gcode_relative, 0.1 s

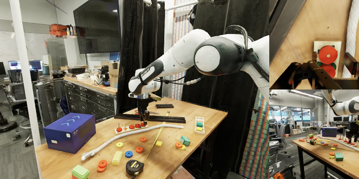R 672 -107 40, -4 -1 -100, -91 41 3, 50. Camera 125 469 470, 71 -66 -25, -68 -73 -3

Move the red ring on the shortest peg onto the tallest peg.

G91 G1 X-0.2 Y-0.4 Z-1.4 A0.0 B0.0 C0.0 S49.6
